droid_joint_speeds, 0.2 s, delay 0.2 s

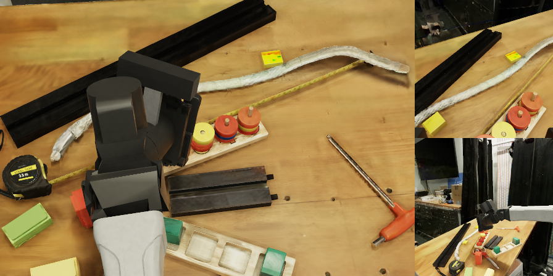R joints 15 119 113 -25 26 17, 573 86 110, 86 -22 -47, -27 -96 -3, 32. Camera 150 -1 777, 52 5 -85, 9 -100 0

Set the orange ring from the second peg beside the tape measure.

[-0.33, 0.02, -0.13, 0.34, -0.36, -0.24, 0.71]
